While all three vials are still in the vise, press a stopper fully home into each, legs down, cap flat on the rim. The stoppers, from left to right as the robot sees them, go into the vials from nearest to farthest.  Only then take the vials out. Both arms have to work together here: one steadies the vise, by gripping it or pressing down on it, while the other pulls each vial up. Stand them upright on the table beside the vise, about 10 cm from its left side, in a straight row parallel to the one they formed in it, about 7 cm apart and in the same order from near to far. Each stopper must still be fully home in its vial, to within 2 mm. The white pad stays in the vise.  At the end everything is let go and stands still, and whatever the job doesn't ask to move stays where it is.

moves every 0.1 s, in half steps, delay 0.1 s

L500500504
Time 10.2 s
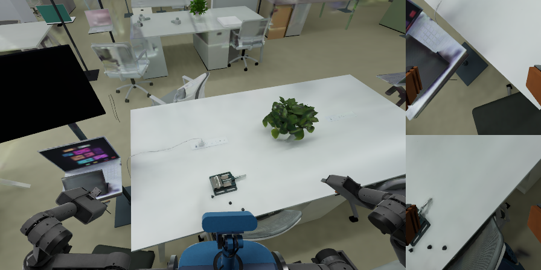C548 R638692345498580559578538451068 L391690331503581559584531454068

L503500514498494501500
L505500530497488503500
L509500546498486505500
L516502563498484505500
L525508576496482506500
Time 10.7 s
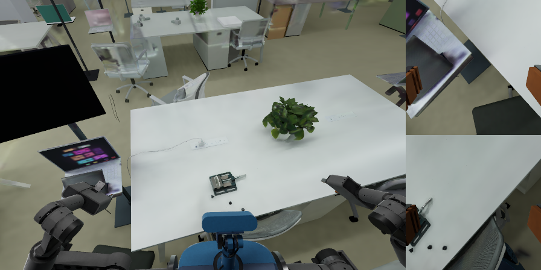C548 R638692345498580559578538451068 L392690339496581558587531462068

L537516589497482508500
L552528600498484507500
L570542608500486506500
L589560611502490506500
L609578608502496506500
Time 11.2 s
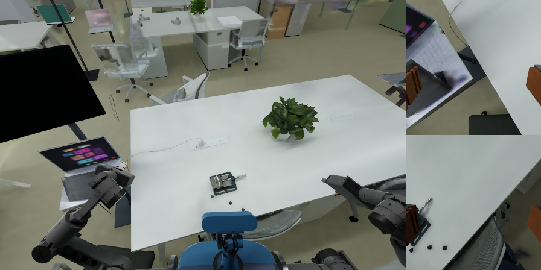C548 R638692345498580559578538451068 L407698368483581556591535477068

L632596601503500501500
L654614586503504497500
L669628565502508493500
L681636541500510489500
L690638514499514486500
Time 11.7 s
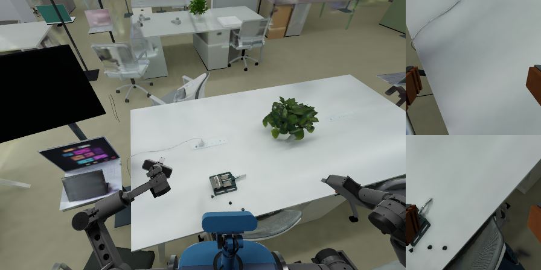C548 R638692345498580559578538451068 L448728389488580559592531477068

L693634489497516482500
L688622465494514479500
L679608447493514477500
L664592436493514477500
L642574434492510480500
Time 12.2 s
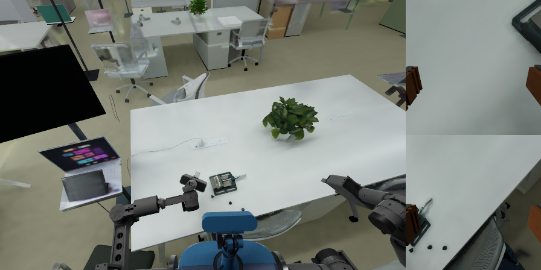C548 R638692345498580559578538451068 L495758381512582556593511465068

L613554439493508483500
L582536451495508487500
L548520468495504493500
L518508486
L506502493
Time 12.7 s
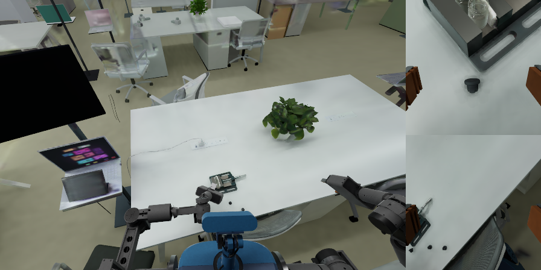C548 R638692345498580559578538451068 L514766372522583552592500460068

L502502495
L502502495
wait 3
L499506503498500501500
L497522508491498505500
L495540508482494509500
L495546504476494509500
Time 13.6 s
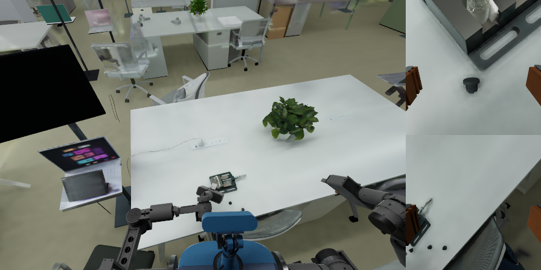C548 R638692345498580559578538451068 L513771373518587546593501462068

L497544499475496508500
L500536496479496506500
L502522495484496504500
L503508497494498500500
hold
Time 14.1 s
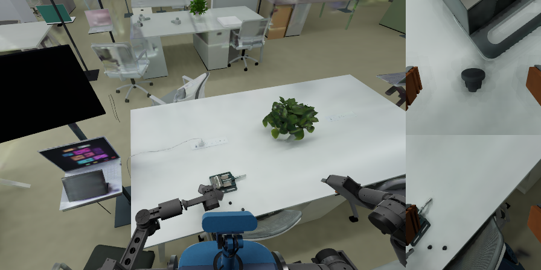C548 R638692345498580559578538451068 L513779372513594532594499465068

hold
hold
hold
L499508498494500502460
L499514498491500504460
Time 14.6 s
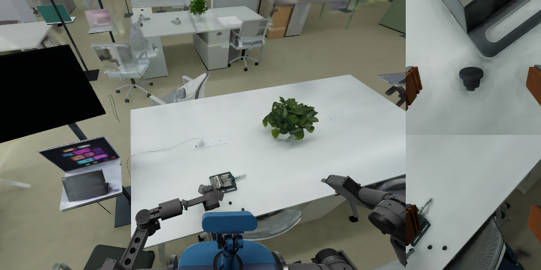C548 R638692345498580559578538451068 L512779372512594531594499465044

L499516496489500504485
L499518496489500504500
L501510497494500502500
L502508499
L500512500
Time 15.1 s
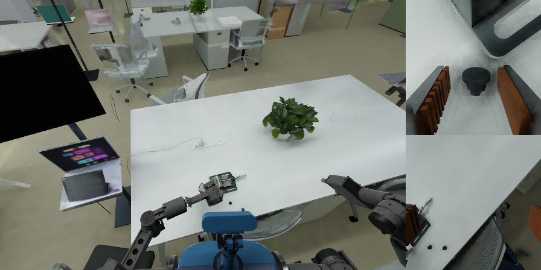C548 R638692345498580559578538451068 L512782372510596525594499465030

L499508498
L499506498
L500506500
L500504500
hold
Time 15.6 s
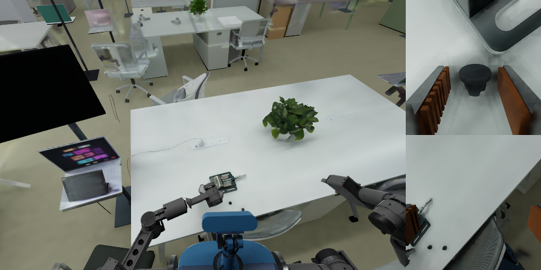C548 R638692345498580559578538451068 L512784371509596525594500465030

L500500500500500500484
L500500500500500500484
L500500500500500500494
hold
hold
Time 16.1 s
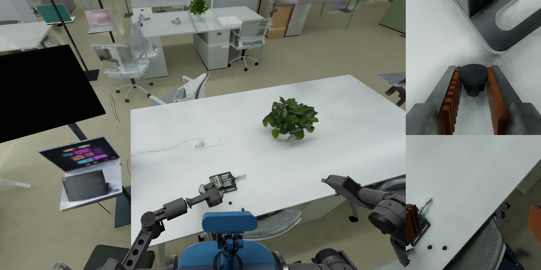C548 R638692345498580559578538451068 L512784371509596525594500465016

hold
L502490499500502500500
L503480497500506500500
L504476494500512500500
L505478490500518500500
L502488495500510500500
hold
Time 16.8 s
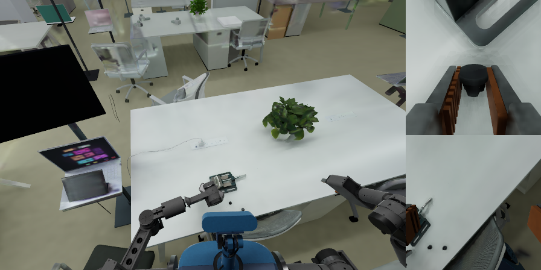C548 R638692345498580559578538451068 L513780370512596524590499457016

hold
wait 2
L505500492500516500500
L510500481500532500500
L509502479500536500500
L509502479500536500500
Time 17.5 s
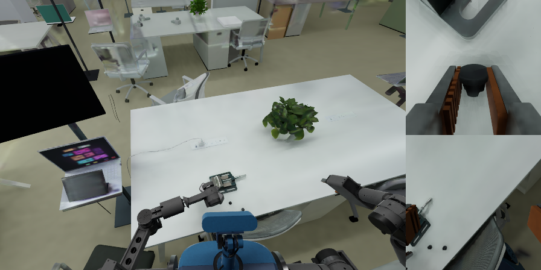C548 R638692345498580559578538451068 L514780368515597521582500443016

L511502479498534501500
L511504479498534501500
L511504479499534498500
L511504479499536498500
L512506480500536500500
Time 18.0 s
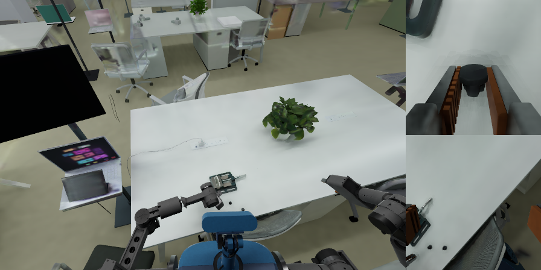C548 R638692345498580559578538451068 L517781362522597514555500416016

L511506479500534500500
L506508487500518500500
L501510497
L500510500
L500510500
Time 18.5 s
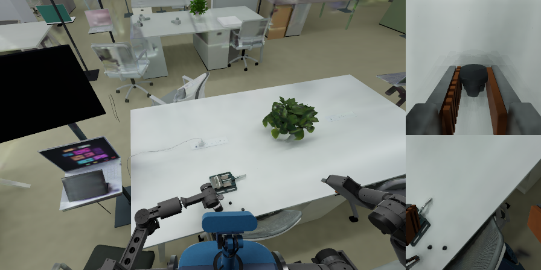C548 R638692345498580559578538451068 L519783359523597511541500409016

L500508500
L500506500
L500504500
hold
L500500500500500500512
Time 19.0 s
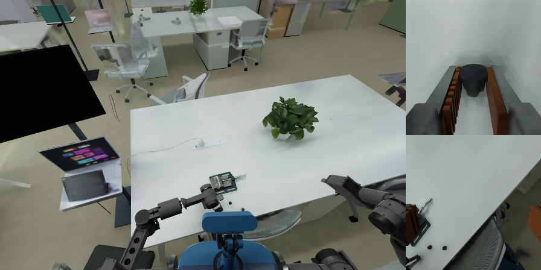C548 R638692345498580559578538451068 L519784359523597511542500409016

L501500502500500500512
hold
hold
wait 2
L500484496501500497500
L498470490502500493500
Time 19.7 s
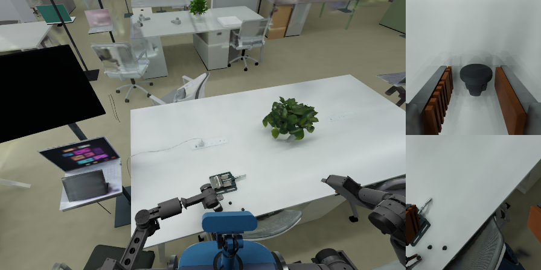C548 R638692345498580559578538451068 L519783358524596511542500409027

L494464485506500487500
L491464478510500481500
L487462471511500474500
L484462465512500472500
L484462465514500471500
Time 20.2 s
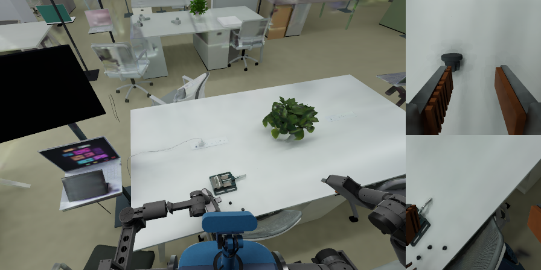C548 R638692345498580559578538451068 L518774352540590517542499409027

L484462465514500471500
L484462465514500471500
L484464463514500471500
L488480481509500484500
L495496498
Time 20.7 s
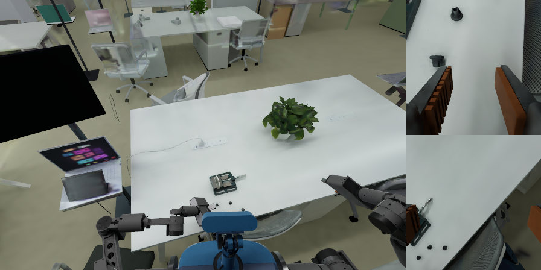C548 R638692345498580559578538451068 L515765343561574528541500409027

L500500500
hold
R497500503
R490500513496500501500
R481502522493502505500
R469506536491502505500
R454512548488502507500
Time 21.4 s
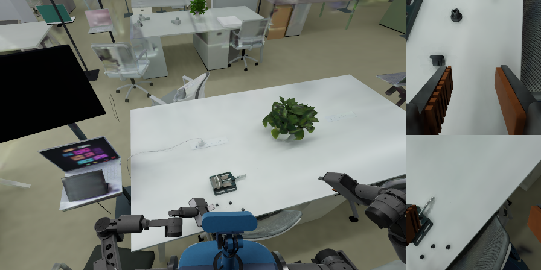C548 R635692348497582557577538449068 L514764343562573528541500409027

R441520557484504508500
R429532564482504509500
R414544570478504511500
R399560572477506511500
R383576569475506514500
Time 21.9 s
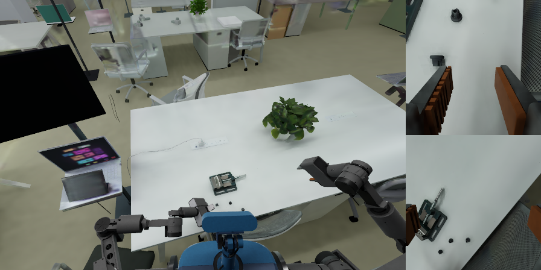C548 R614702367490591541569536438068 L514764343562573528541500409027

R371594561474508515500
R361610550471508513500
R351622537469508514500
R345630520469508514500
R342636502469510514500
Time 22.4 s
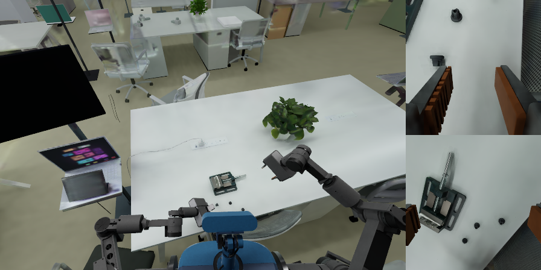C548 R581727379480596521559528425068 L514764343562573528541500409027

R345636483469510514500
R349632466471510513500
R356624451471510513500
R368610442472510511500
R384594438476510509500
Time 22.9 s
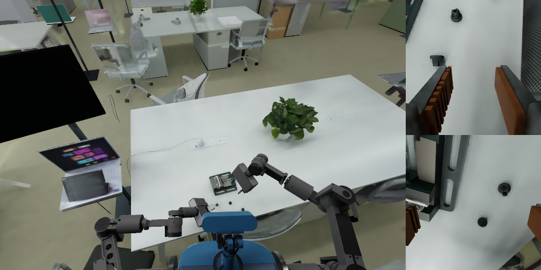C548 R539763371468595495546511412068 L514764343562573528541500409027

R399578439480508508500
R421560445483506507500
R442542456487504505500
R466524474492502501500
R487510490
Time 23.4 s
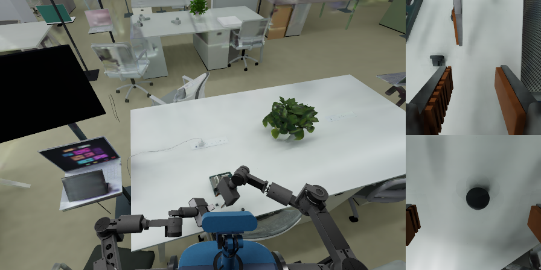C548 R521777360463592485541502409068 L514764343562573528541500409027

R497502497
hold
hold
hold
R500508500500502500460
R499516498500500500460
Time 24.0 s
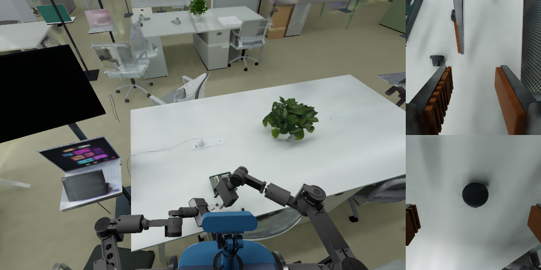C548 R520778359463591484540501409044 L514764343562573528541500409027

R499520498500500500484
R499518498
R499516498
R500516500
R500512500
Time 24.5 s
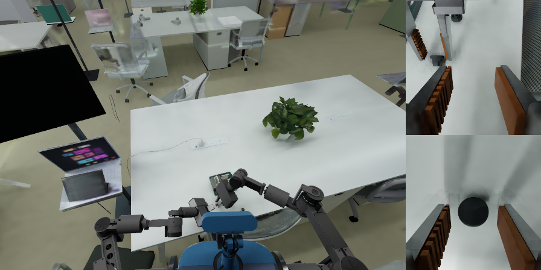C548 R520782359463591484540500408029 L514764343562573528541500409027

R500508500
hold
hold
R500500500501500502486
R500500500501500502486
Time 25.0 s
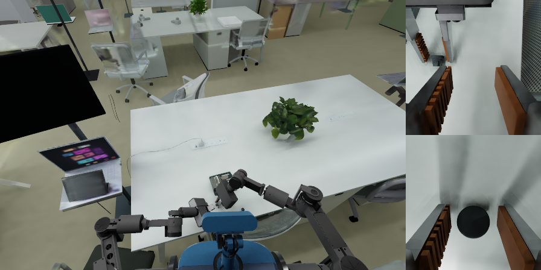C548 R520784358462591484540501408020 L514764343562573528541500409027

R500500500500500500495
hold
hold
hold
R500492500502496499500
R501482502506494498500
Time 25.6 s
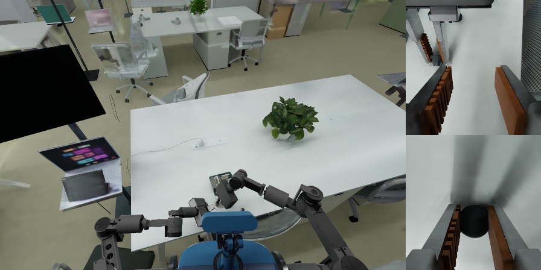C548 R520784359463591484541501409016 L514764343562573528541500409027

R501478502512488498500
R501480502518480497500
R501482504522476496500
R501482504524474495500
R501482504524474495500
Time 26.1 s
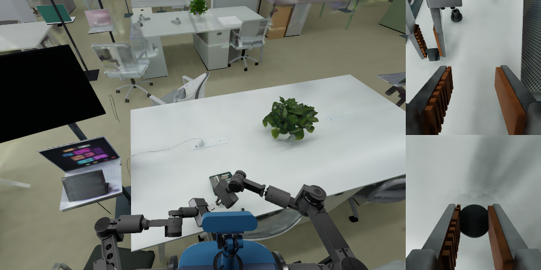C548 R520778359468594493557514419016 L514764343562573528541500409027

R502482506526474494500
R500480506526474494500
R500480504525472497500
R501482504525472497500
R501482504524474495500
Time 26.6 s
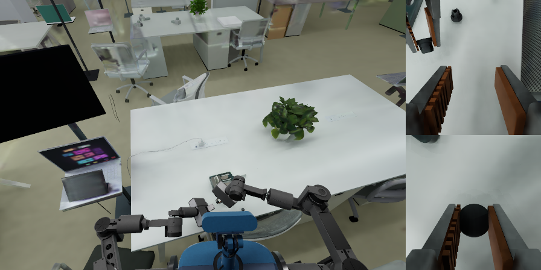C548 R520774360472596507575526439016 L514764343562573528541500409027

R500480504524474495500
R501480504526474494500
R501482504526474494500
R501482504526474494500
R501490504514484497500
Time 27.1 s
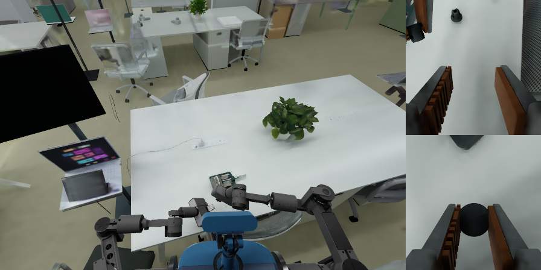C548 R520768361473593524589534470016 L514764343562573528541500409027

hold
hold
hold
hold
R500500504503498501500
R499500520511488500500
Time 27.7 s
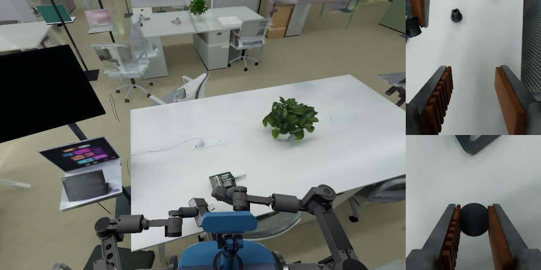C548 R520768361473593525590534473016 L514764343562573528541500409027

R500498539523476498500
R501498553533466496500
R502496561538460492500
R503492563542456488500
R502490561546454486500
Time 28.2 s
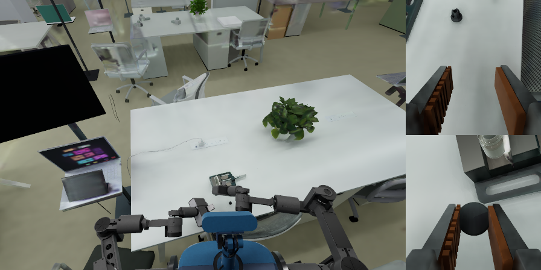C548 R521766376467584543594530515016 L514764343562573528541500409027

R504490554544458485500
R504488548542460481500
R503488535537466484500
R502492523527476487500
R501496514516486492500
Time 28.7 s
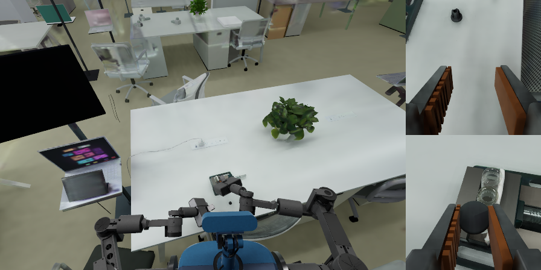C548 R521763387461571558585503553016 L514764343562573528541500409027

R500498504506494498500
hold
hold
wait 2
R500508500
R501518502
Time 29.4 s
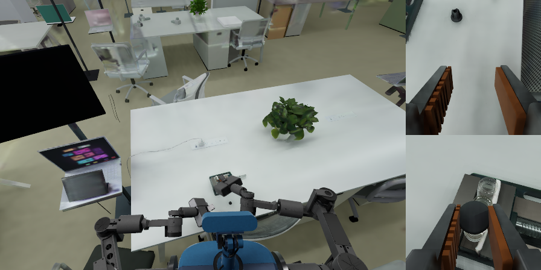C548 R521763388460570559583501556016 L514764343562573528541500409027

R501522502
R502522499
R502518499
R500514500
R500510500
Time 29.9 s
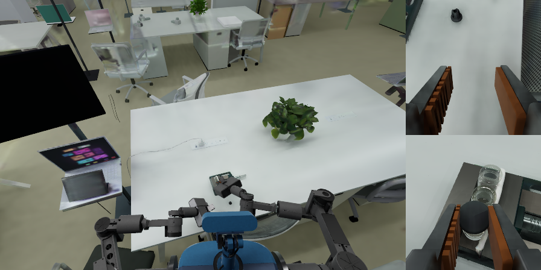C548 R521768388460570559583501556016 L514764343562573528541500409027

R500508500
R500504500
hold
R500500500500500500511
R500500500500500500511
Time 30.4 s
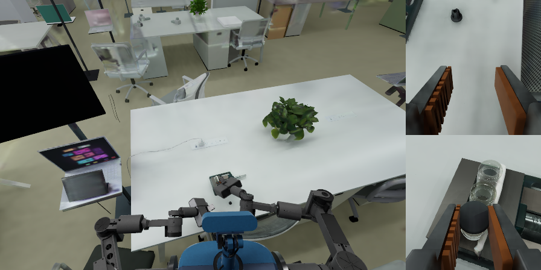C548 R521769388460570559583501556020 L514764343562573528541500409027

hold
hold
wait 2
R498490501
R499478503
R499472503
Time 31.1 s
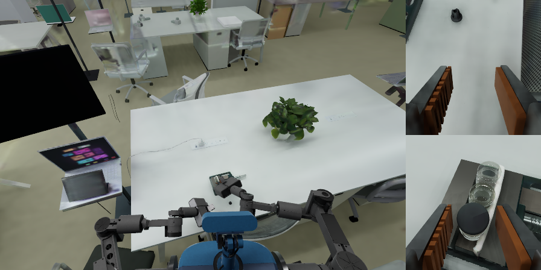C548 R522767388460570559583501555027 L514764343562573528541500409027

R497472503
R499482503500500500473
R500494500500500500473
hold
hold
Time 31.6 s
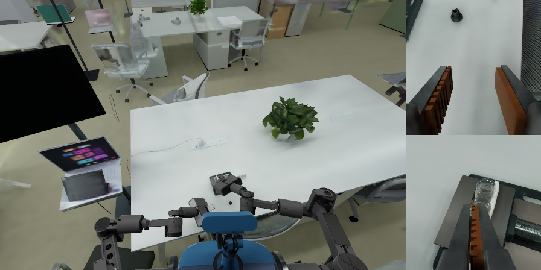C548 R521764389460570559583501555000 L514764343562573528541500409027

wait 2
R498510501
R500522500
R500520500
R500514500
R500510500
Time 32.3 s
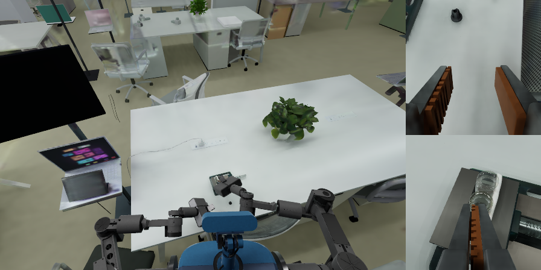C548 R521767389460570559583501555000 L514764343562573528541500409027

R500508500
R500508500
R499508498
R499504498
hold
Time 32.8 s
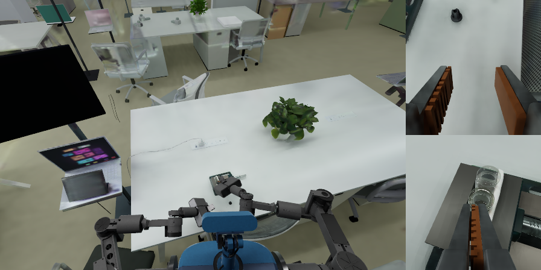C548 R521769389460570559583500556000 L514764343562573528541500409027

R501490502497502499500
R504478505
R509468512492504495534
R514462520484508493534
R518452525480510493515
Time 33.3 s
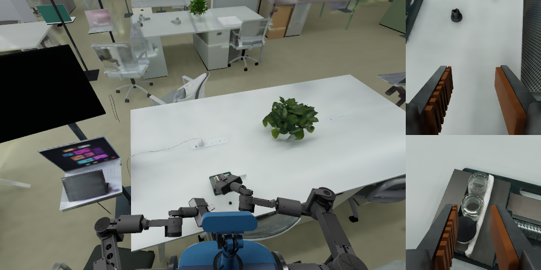C548 R523764390464574556585501553027 L514764343562573528541500409027

R522448530475512491500
R511468517485508495500
R499488503
hold
hold
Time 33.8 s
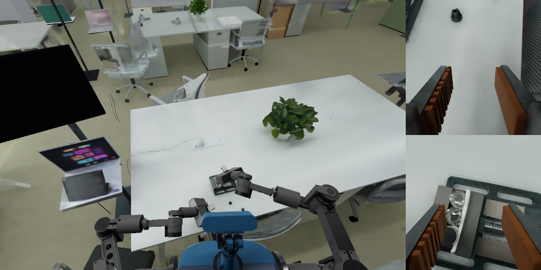C548 R526757395471582549588503547034 L514764343562573528541500409027

hold
L507502506
L522508524499496498500
L545516543499492498500
L562524553501492497500
L575530554501492497500
L580532550500490500500
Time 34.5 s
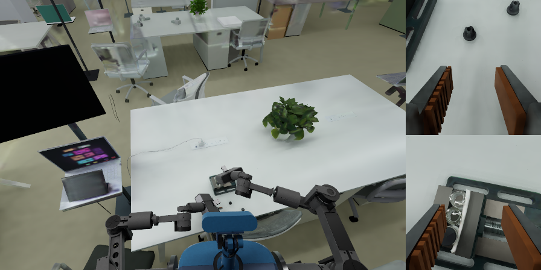C548 R526757395471582549588503547034 L526769355561572533547500412027

L581530542500490500500
L572526530502492499500
L557520519502494499500
L533512508
L513504501
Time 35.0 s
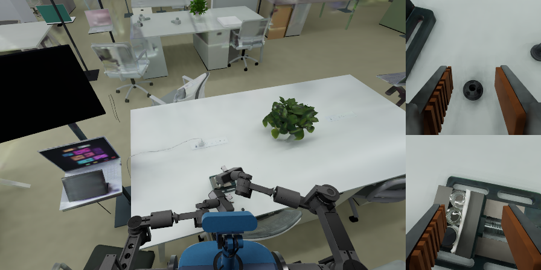C548 R526757395470582549588503547034 L542775362559572537553500415027

L505500496
hold
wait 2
L499510503
L497520503
L494524502
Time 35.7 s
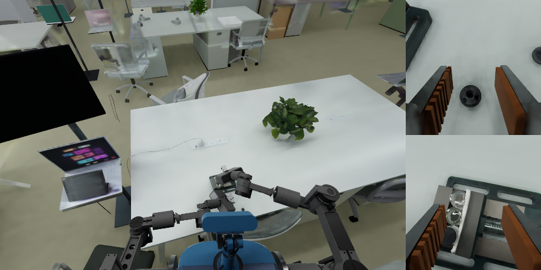C548 R526757395470582549588503547034 L542777363559572537553500415027

L496524501
L498520501
L500516500
L500512500
L500510500
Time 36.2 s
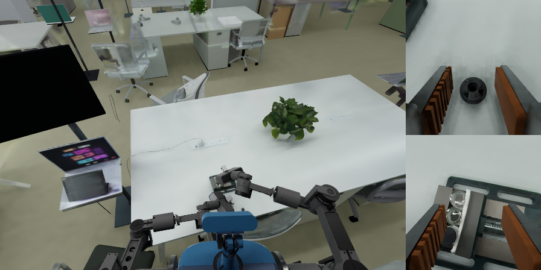C548 R526757395470582549588503547034 L541782363559572537554500416027

L500504500
hold
L500500500500498500482
L500500500500498500482
L500500500500500500494
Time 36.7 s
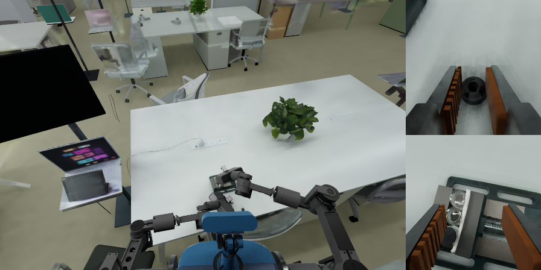C548 R526757395470582549588503547034 L541783363559572538554500416012

hold
hold
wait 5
L500488500
L500476500
L500484500
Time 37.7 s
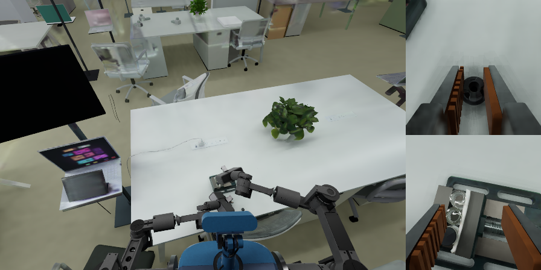C548 R526757395470582549588503547034 L542780363559572537554500416012

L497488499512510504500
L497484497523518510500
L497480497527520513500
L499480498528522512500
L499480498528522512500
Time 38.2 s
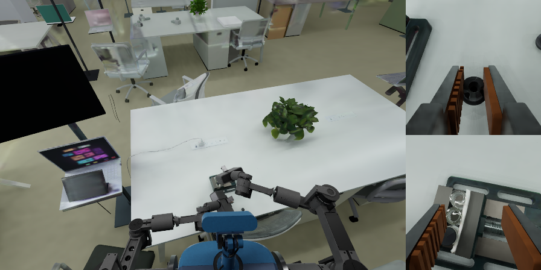C548 R526757395470582549588503547034 L541776362559569542542518411011

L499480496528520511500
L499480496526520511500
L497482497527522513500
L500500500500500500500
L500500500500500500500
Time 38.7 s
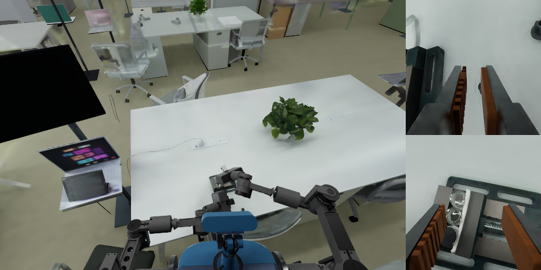C548 R526757395470582549588503547034 L541772362560566546525539411009

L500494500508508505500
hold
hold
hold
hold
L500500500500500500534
